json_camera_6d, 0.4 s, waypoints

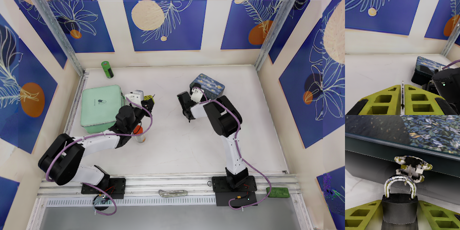R 147 -81 1146, 36 -35 87, 91 34 -24, 31. L -104 -83 912, 46 -73 51, 85 20 -48, 1. Camera 961, -2 -52 -86
{"right": {"position": [0.147, -0.081, 1.146], "rotation": [0.217, -0.873, -0.437, 0.908, 0.345, -0.237], "gripper": 0.031}, "left": {"position": [-0.104, -0.083, 0.912], "rotation": [-0.246, -0.656, -0.713, 0.854, 0.201, -0.479], "gripper": 0.001}}

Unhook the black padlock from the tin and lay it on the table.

{"right": {"position": [0.145, -0.080, 1.139], "rotation": [0.310, -0.903, -0.299, 0.879, 0.392, -0.272], "gripper": 0.000}, "left": {"position": [-0.081, -0.073, 0.915], "rotation": [-0.376, -0.703, -0.603, 0.798, 0.085, -0.597], "gripper": 0.001}}
